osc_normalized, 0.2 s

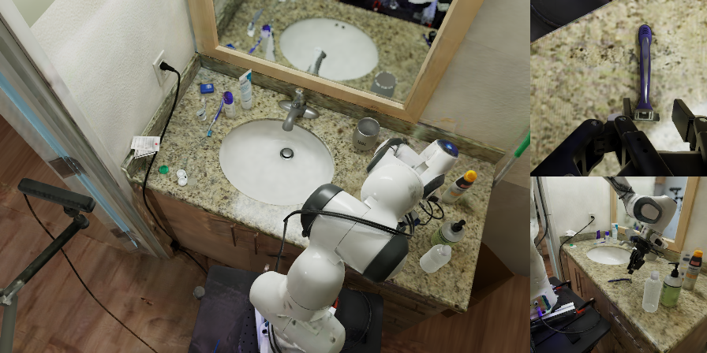R 364 -228 70, -32 29 -90, 67 75 0, 43. Camera -188 40 1371, 44 8 -89, 18 -98 0

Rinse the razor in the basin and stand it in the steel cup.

[-0.041, 0.046, -0.122, -0.014, 0.000, -0.012, 0.04]
